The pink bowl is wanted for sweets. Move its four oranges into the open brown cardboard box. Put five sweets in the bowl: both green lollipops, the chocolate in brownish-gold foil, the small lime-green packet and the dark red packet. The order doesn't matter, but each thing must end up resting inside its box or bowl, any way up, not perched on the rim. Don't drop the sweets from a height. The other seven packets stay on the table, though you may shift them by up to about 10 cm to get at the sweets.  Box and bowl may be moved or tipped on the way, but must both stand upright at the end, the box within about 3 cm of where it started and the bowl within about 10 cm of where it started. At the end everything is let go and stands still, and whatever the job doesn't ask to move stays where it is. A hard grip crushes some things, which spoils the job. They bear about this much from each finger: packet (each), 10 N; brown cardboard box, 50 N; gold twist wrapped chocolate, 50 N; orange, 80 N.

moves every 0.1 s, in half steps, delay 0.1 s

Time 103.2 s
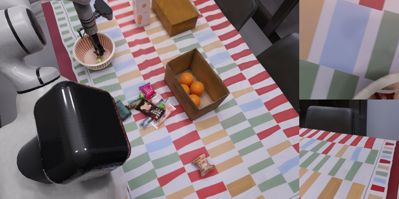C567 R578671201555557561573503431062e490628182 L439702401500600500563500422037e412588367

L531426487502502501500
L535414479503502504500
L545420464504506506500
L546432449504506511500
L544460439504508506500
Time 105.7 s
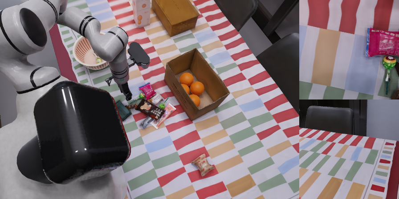C567 R578671201555557561573503431062e490628182 L475691337499600499555500417037e433603367

L509506487501502498500
L507506486
L508504484
L509506487
L506504492
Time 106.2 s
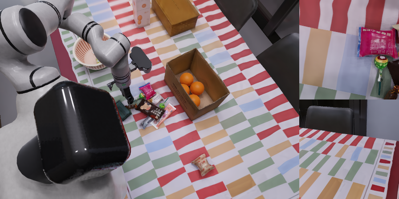C567 R578671201555557561573503431062e490628182 L477693334500600500555500416037e435606366

L502502496
hold
hold
hold
L505504503502500501484
L509506504502502501484
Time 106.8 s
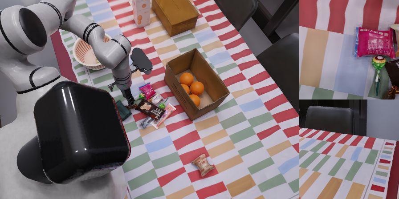C567 R578671201555557561573503431062e490628182 L478693333500600500554500416034e436607365

L513508506500502500489
L510508507
L511508505
L513506506
L508504502
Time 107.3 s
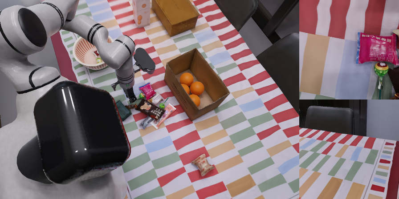C567 R578671201555557561573503431062e490628182 L480695335500600500554501416021e438607365

L507504504500502500500
L509508504
L511510505
L509508504
L509508504500502500500
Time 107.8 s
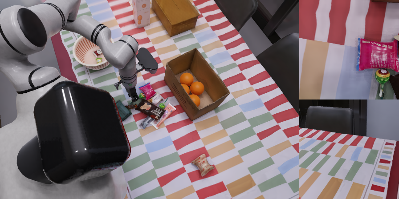C567 R578671201555557561573503431062e490628182 L482697337500600501553501415021e439607365

L511508505
L510510503
L508512502498502499500
L506514501
L505514503
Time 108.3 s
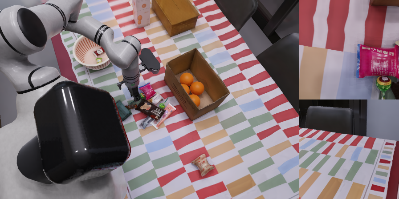C567 R578671201555557561573503431062e490628182 L484700338500600501552501415021e440608364

L504514502
L505514503
L504514502
L502514501
L503514499
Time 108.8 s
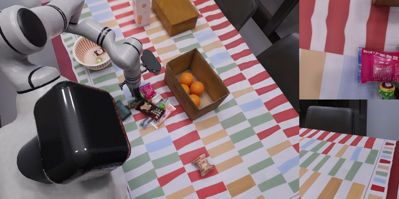C567 R578671201555557561573503431062e490628182 L485703339500600500552500415021e441609364

L500516500
L500516500
L498516499
L499510497
L499504497
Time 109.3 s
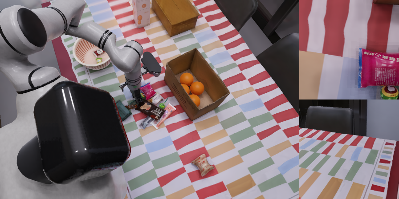C567 R578671201555557561573503431062e490628182 L485706339500600500552500415021e441610363

hold
hold
hold
L500500500500502500479
L502500501500502500479
L502500501500500500490
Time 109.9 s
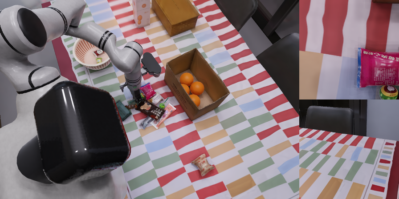C567 R578671201555557561573503431062e490628182 L485707339500600500552500414009e441610363

L502500501500500500493
L502500501500500500493
L502500501500500500493
L497474510
L493450519
L479432543500496500493
L466426559498492499493
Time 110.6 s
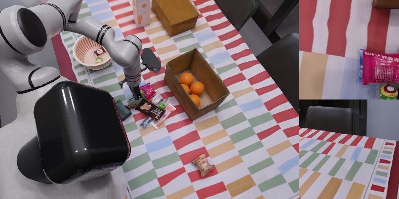C567 R578671201555557561573503431062e490628182 L485700341501600499552499414008e439606365

L455440567496492500493
L454458562493492501493
L457466555493490501493
L456472556496490504493e453462504
L454476557496492507493e463468502
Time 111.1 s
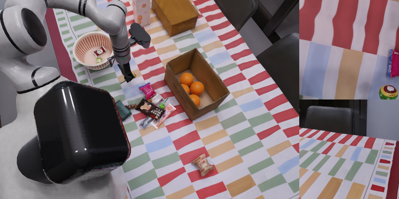C567 R578671201555557561573503431062e490628182 L476687355502600494557494418008e426592371

L453478555496492509493
L452478556500492509493
L454480557504492511493
L454480555504492511493
L458484557505494507493
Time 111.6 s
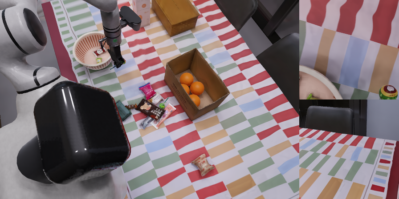C567 R578671201555557561573503431062e490628182 L465682369495600493562498422008e419584372

L453488559507494504493
L454490557507492504493
L454504555505492498493
L458518553505492494493
L454526548505490494493e460512478
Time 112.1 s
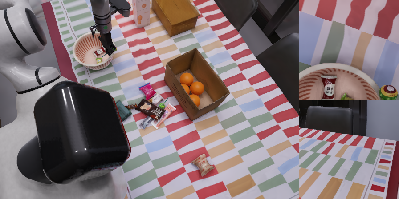C567 R578671201555557561573503431062e490628182 L455681384494600498566502425008e414580370

L463540538504492493493e470528479
L470554523501492494493
L477552515500494496493
L487538512500496496493
L490532506
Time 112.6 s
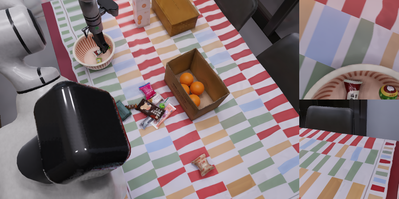C567 R578671201555557561573503431062e490628182 L447691393499600500571501430008e408586366

L494530504
L495528502
L502522501
L500516500
L500514500
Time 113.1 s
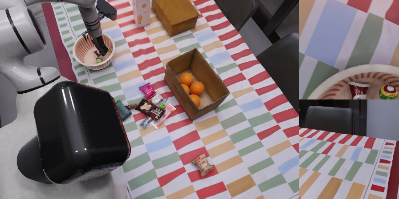C567 R578671201555557561573503431062e490628182 L445698394500600500572500430008e409590365

L499514502
L501514503
L501514503
L502508501
hold
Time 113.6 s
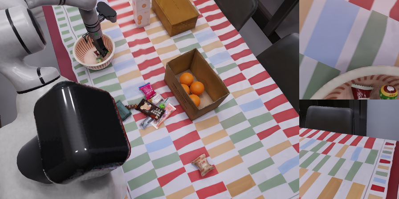C567 R578671201555557561573503431062e490628182 L445701394500600500572500430008e410592365

hold
hold
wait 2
L500500500500498500516
L500500500500498500516
L500500500500500500513
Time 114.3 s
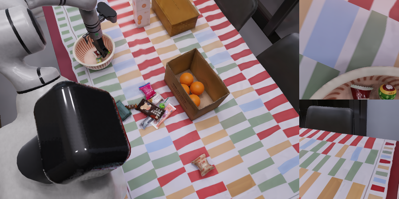C567 R578671201555557561573503431062e490628182 L445701394500600500572500430015e410592365

hold
hold
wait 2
L507476499
L512450499
L519420498499506502500
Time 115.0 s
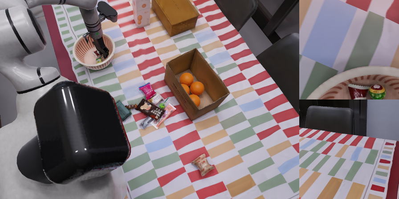C567 R578671201555557561573503431062e490628182 L446698394500600500572500430022e410590365

L517406493500514504500
L531410473496522507500
L536420451493524510500
L538452438493522510500
L529482438493520510500
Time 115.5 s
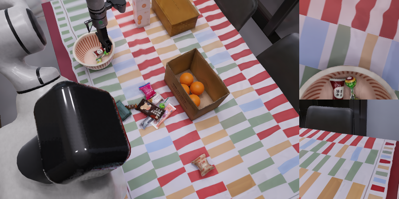C567 R578671201555557561573503431062e490628182 L454678386495600496561500421022e412580370

L524496438493520510500
L527504437495518506500
L527512433496518504500e530536504
L524516434496518504500e530540502
L525518432496518503500
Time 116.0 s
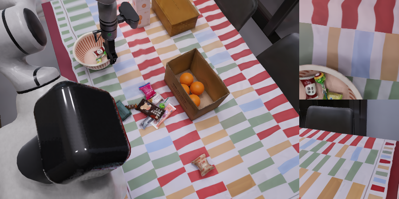C567 R578671201555557561573503431062e490628182 L460679370487599493547500412022e420583372

L525518432498518499500
L525518432499520497500
L524518434500518496500
L527518433501518494500
L524518434501518494500
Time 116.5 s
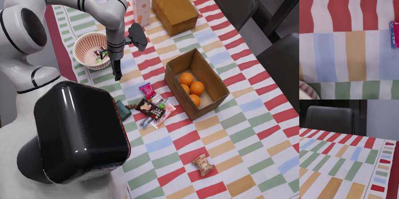C567 R578671201555557561573503431062e490628182 L466683353487599495533499406022e428592371

L525518432501520494500
L525518436501518494500
L524516443500516496500
L517512457501512498500e527538482
L513510464501508498500e520534483
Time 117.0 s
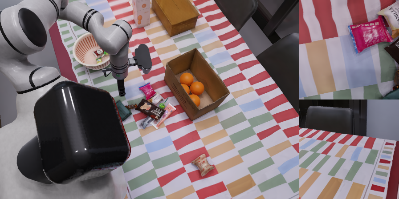C567 R578671201555557561573503431062e490628182 L471688338491600498519500402022e435601369

L509510469501506498500
L507510472499506497500
L509508478
L506506483501502498500
L505506485501504498500
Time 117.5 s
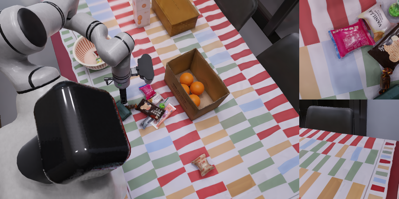C567 R578671201555557561573503431062e490628182 L474690332493600499515500401022e439606365

L503506486
L505504485
L504504487500504500500
L502504492
hold
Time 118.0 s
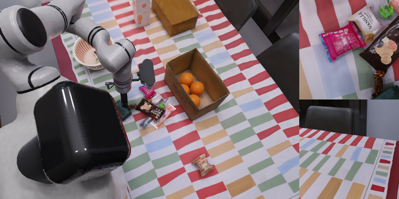C567 R578671201555557561573503431062e490628182 L475691329493600499512500401022e441609364

hold
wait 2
L504504502500500500508
L508508502501500498508
L512510499502500496505
L512510499
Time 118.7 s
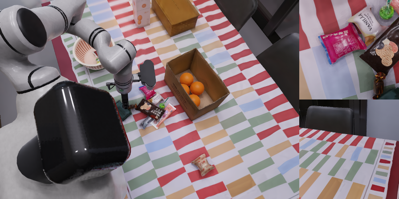C567 R578671201555557561573503431062e490628182 L476693329494600500511501401029e442609363

L513510500499500497500
L511506501
L509508500499502497500
L509510500
L509510500500500496500
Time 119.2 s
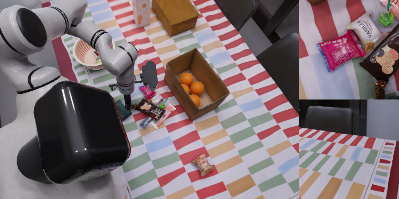C567 R578671201555557561573503431062e490628182 L479695329496600500510500401030e442610363

L509510500
L509510500
L509508500499500497500
L507508499
L504512500
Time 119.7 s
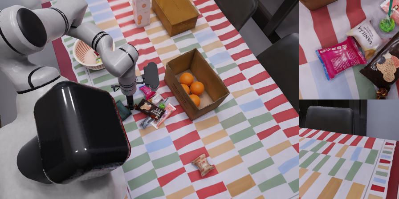C567 R578671201555557561573503431062e490628182 L481697330499600500510500401030e442611362

L504514500501500498500
L505514498
L504510497
L503512499
L501514498
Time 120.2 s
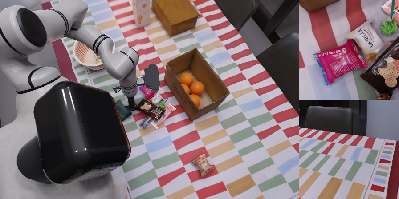C567 R578671201555557561573503431062e490628182 L482700330500600501510501400030e442612361

L500514500
L500514500
L498514499
L499514497
L499516497
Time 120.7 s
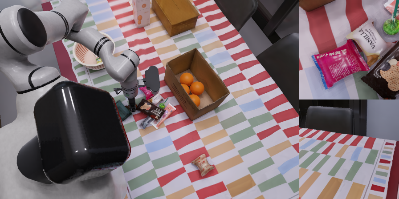C567 R578671201555557561573503431062e490628182 L483704330500600501510501400030e442613360

L499514497
L497508496
hold
hold
hold
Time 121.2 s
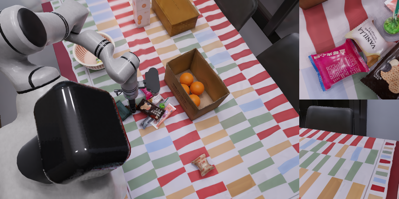C567 R578671201555557561573503431062e490628182 L483706330500600501510501400030e441614360

L497502501500500500470
L497500501500500500470
L497500501500500500483
L500500500500500500484
L500500500500500500484
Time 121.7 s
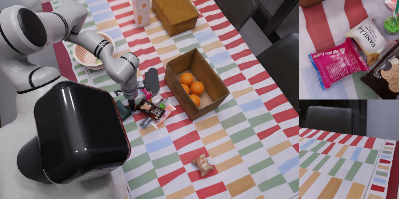C567 R578671201555557561573503431062e490628182 L482706330500600500510500400017e441613360

L500500500500500500484
L499476511
L500452522
L494432544498500499490
L485422557495502497490
L465428574491500496490
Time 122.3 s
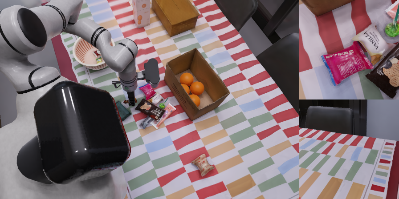C567 R578671201555557561573503431062e490628182 L482695334501600498509498400017e438607364

L454438580487498496490
L446458576487496498490
L450472569491496500490e426442501
L452480556493496501490e441458493
L451484554496496504490
